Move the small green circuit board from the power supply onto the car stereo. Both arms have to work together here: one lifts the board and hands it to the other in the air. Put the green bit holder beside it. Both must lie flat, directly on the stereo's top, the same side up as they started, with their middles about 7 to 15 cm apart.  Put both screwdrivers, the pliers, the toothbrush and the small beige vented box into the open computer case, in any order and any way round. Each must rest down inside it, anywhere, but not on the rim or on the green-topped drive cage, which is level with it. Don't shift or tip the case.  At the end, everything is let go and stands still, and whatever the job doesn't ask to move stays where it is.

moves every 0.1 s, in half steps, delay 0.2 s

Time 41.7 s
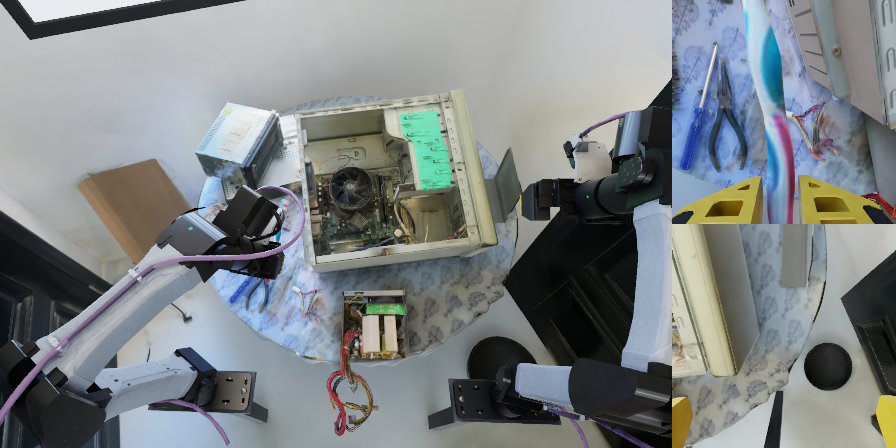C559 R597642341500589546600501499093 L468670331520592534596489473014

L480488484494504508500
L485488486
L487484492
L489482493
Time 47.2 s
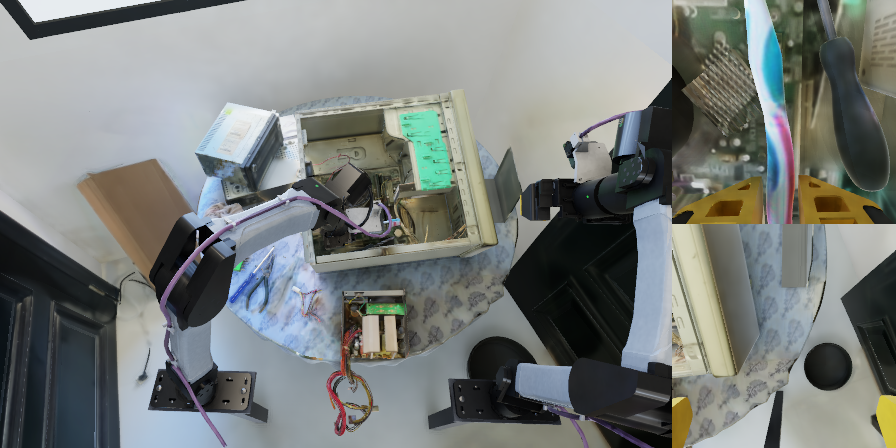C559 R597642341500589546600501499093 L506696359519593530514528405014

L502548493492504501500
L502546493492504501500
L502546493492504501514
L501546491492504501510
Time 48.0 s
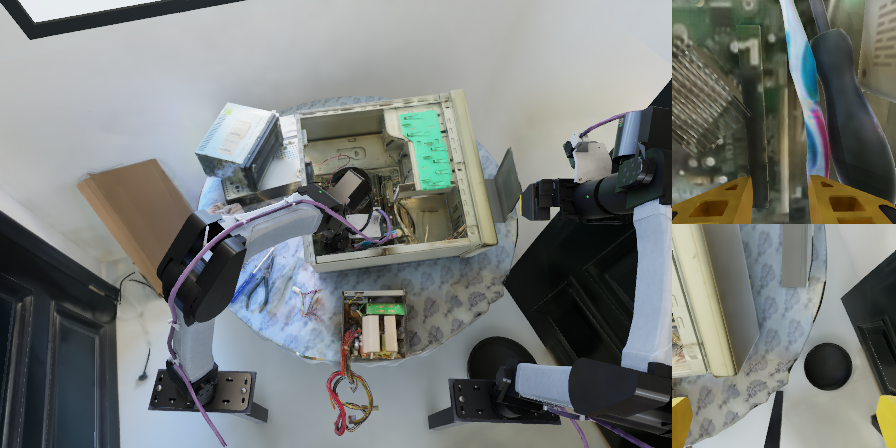C559 R597642341500589546600501499093 L506702358518594527512525404024

hold
hold
hold
hold
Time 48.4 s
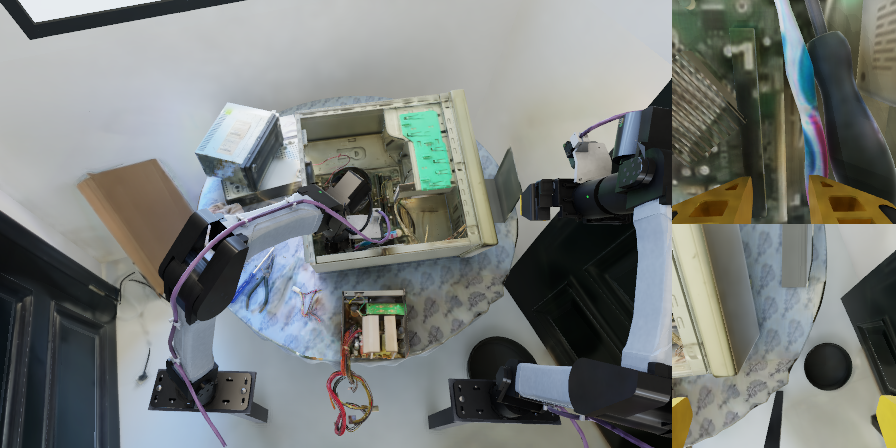C559 R597642341500589546600501499093 L506703358520594526511525404024

L499468490
L497438480
L496402470500498500500
L497368465501496497500
L495340460505482490500
L490332453505470484500
L479342450504458482500
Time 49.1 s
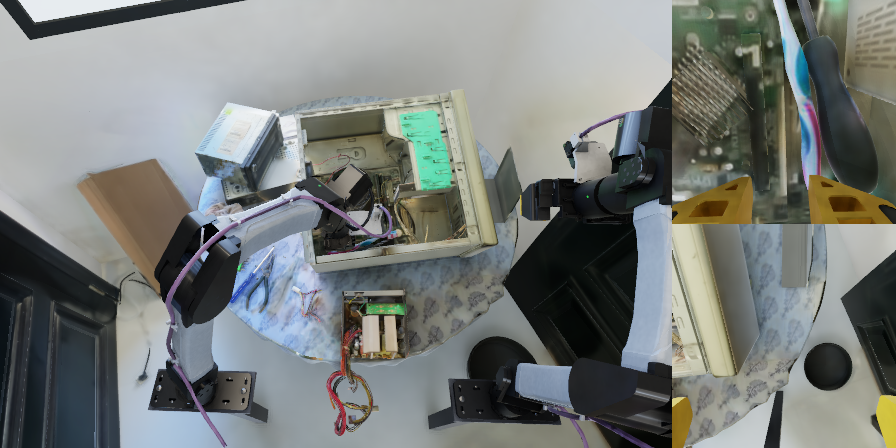C559 R597642341500589546600501499093 L506695357520594526512524404024

L471354451502452480500
L462380456500448483500
L453398461499444484500
L443420464497442486500
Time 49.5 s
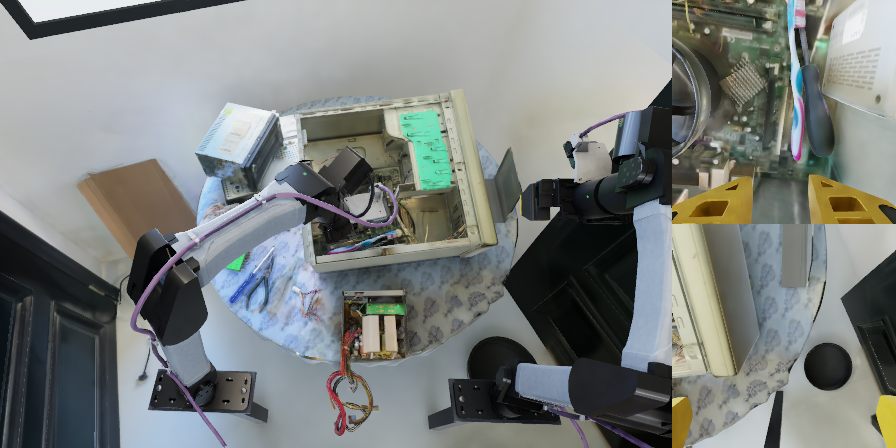C559 R597642341500589546600501499093 L507674351526592531529523407024

L437430469497440486500
L431442471500440487500
L425456473498440488500
L418474471495440491500
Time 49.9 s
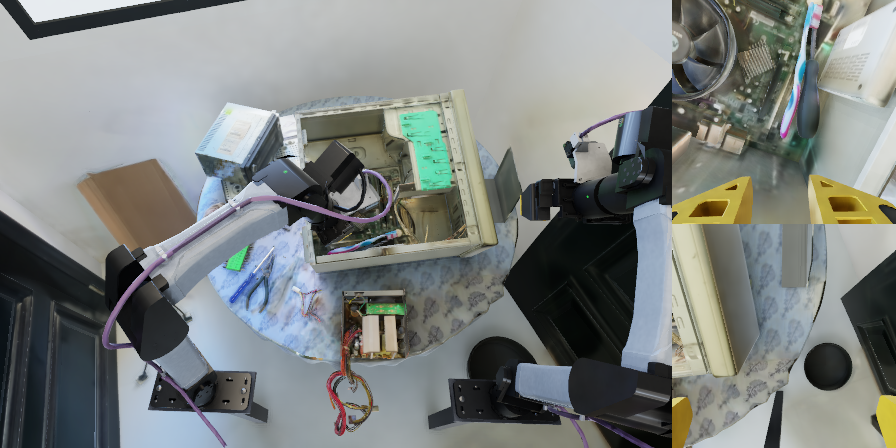C559 R597642341500589546600501499093 L502665348525590534552517417024

L417484473493438492500
L412490477494438494500
L411490480496438493500
L412490477496438493500
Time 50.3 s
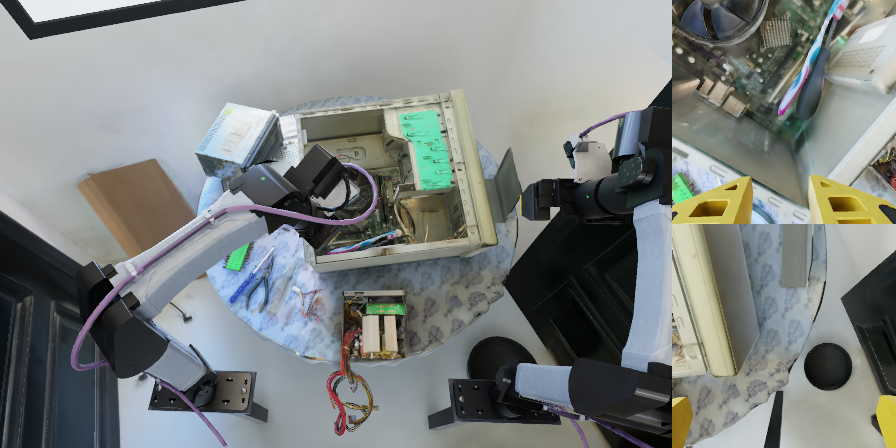C559 R597642341500589546600501499093 L494663345522591536572510432024

L412490477497438491500
L412494477495438491500
L414500477496440493500
L414508477494440494495
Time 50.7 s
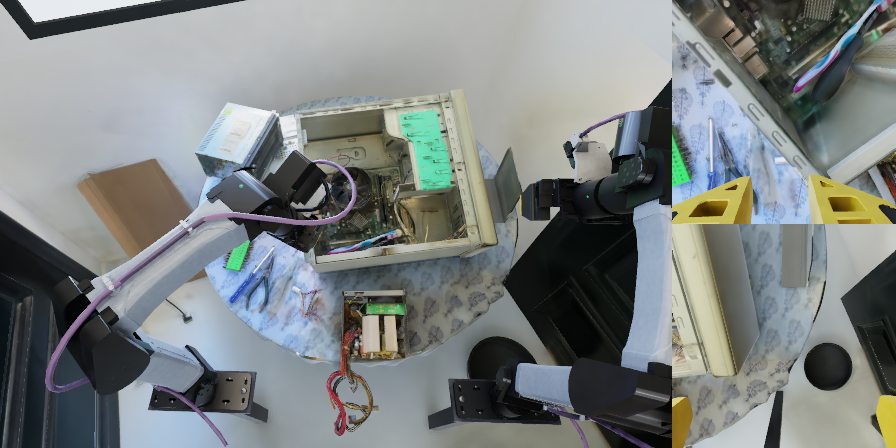C559 R597642341500589546600501499093 L484664343517591537588503453024

L414518472492440496495
L416534472489442498500
L420546470489444499500
L439536476492458501500
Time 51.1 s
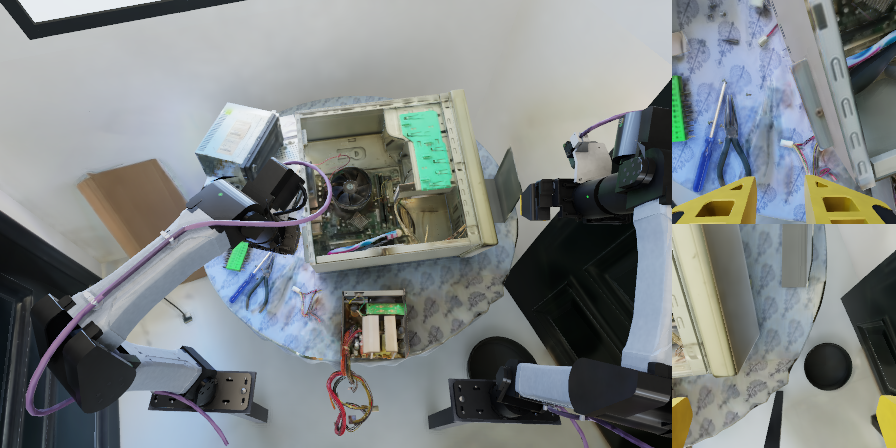C559 R597642341500589546600501499093 L473668341511593535598497478020

L454542482494466502500
L466546488498472501500
L466564488496474501500
L477538495502480499500
